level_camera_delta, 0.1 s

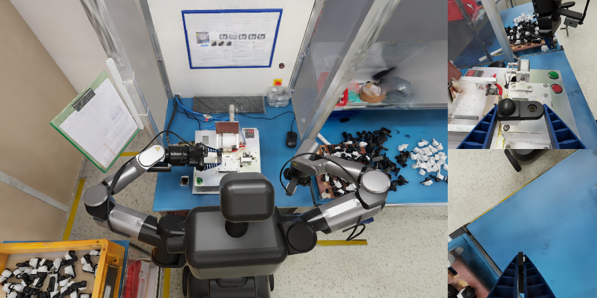R 344 1118 447, 10 99 -5, -87 11 47, 6. L -26 978 516, 93 34 16, 8 24 -97, 53. Camera 1213, 0 87 50, 100 0 0

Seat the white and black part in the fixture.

R500500500500500500494 L524491491501507497460
